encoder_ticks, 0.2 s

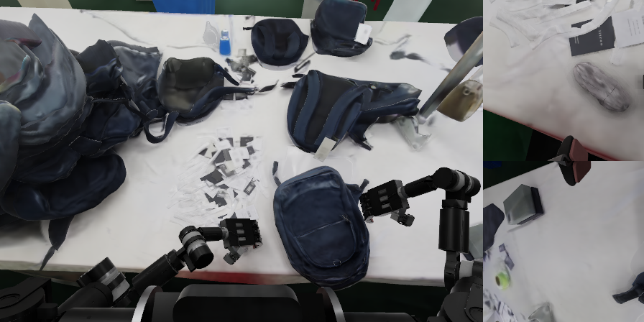R joints 142 -49 -108 -56 66 105 -101, 443 -627 217, -66 -17 -73, 73 5 -68, 112, tips -36 85 166, 50 207 225, 46 234 200, 46 253 168. L joints 54 96 143 72 135 52 33, 325 35 86, -67 -30 -68, -74 19 64, 113, tips -32 -92 164, 41 -215 211, 36 -242 186, 33 -258 153. Camera 28 -8 1390, 49 1 -87, 1 -100 0
3663,1495,824,1408,2799,3244,901,112,-36,85,166,50,207,225,46,234,200,46,253,168,2659,3135,3680,2865,3579,2635,2429,113,-32,-92,164,41,-215,211,36,-242,186,33,-258,153

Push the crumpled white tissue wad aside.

3524,1483,846,1109,2704,3147,1090,112,-36,85,166,49,207,225,46,234,200,46,253,168,2699,3074,3667,2949,3576,2654,2432,113,-32,-92,164,40,-215,211,35,-242,186,33,-258,153
